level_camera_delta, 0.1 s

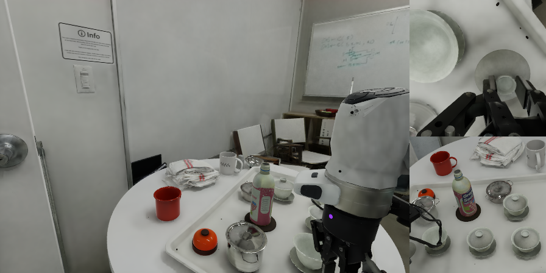R 247 350 285, 2 100 1, 21 0 -98, 25. Camera 435, 0 26 97, 100 -2 0

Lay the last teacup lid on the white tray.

R491523501499488502475
